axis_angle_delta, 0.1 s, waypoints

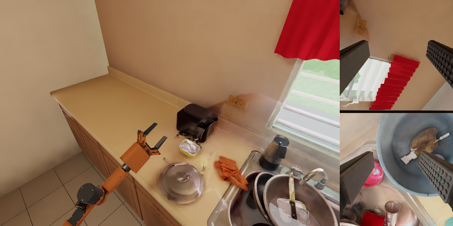R 233 -954 151, 1 -15 -99, -97 -25 3, 58. L 561 36 300, 72 -63 29, 8 49 87, 71. Base. Camera 49 -1 761, 81 0 -59, 0 -100 0

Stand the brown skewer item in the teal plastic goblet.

right position: -0.2 -0.2 -0.5; rotation: 0.01 -0.11 -0.99 21.7; gripper: 5.7
left position: 0.0 0.0 0.1; rotation: 0.43 -0.84 0.33 0.2; gripper: 7.3
base: 0.0 0.0 0.0
